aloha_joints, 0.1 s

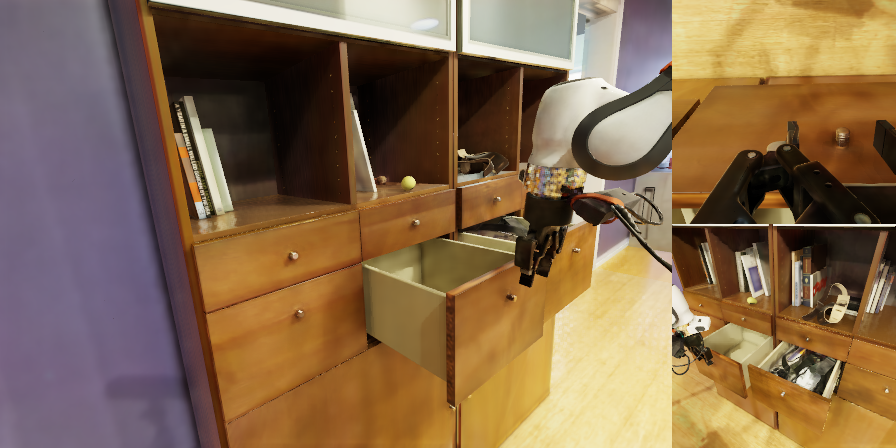R joints 23 -28 -19 -162 -16 142 9, 379 39 206, 13 0 -99, -17 99 -2, 60. Camera -10 614 474, 90 -39 -22, -41 -91 -8
[0.405, -0.485, -0.332, -2.824, -0.286, 2.478, 0.154, 0.68]

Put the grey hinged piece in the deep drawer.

[0.390, -0.552, -0.359, -2.726, -0.267, 2.356, 0.079, 0.69]
